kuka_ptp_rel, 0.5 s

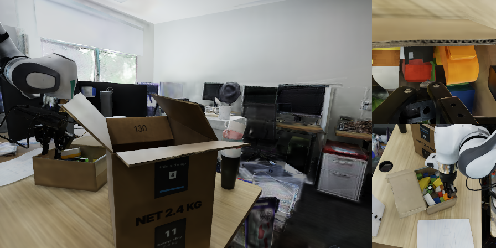R joints 14 1 7 -147 23 144 -28, 398 181 112, -12 20 -97, -49 84 23, 43. Camera 136 -593 382, 80 57 -20, 59 -81 5

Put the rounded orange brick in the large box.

PTP_REL {A1 -0.22, A2 1.25, A3 0.39, A4 0.08, A5 0.43, A6 1.14, A7 -0.44}
GRIP(43.6)
